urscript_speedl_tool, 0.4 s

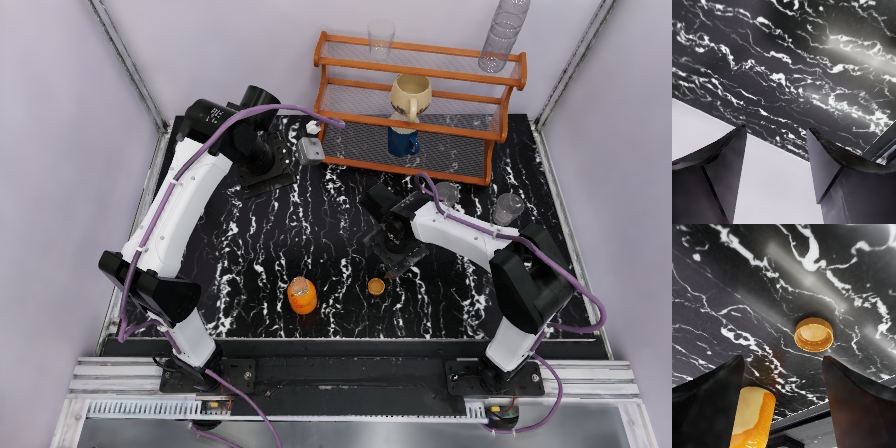R 87 893 417, -1 98 19, 61 15 -78, 64. L -165 662 488, 15 92 36, 28 31 -91, 50. Camera 967, -2 86 50, 100 2 0

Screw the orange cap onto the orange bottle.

speedl(in_tool([-0.006, 0.006, -0.011, -0.05, -0.02, 0.07]), a=5) # right
rq_move(79) # right
speedl(in_tool([0.000, 0.000, 0.000, 0.00, 0.00, 0.00]), a=5) # left
rq_move(115) # left
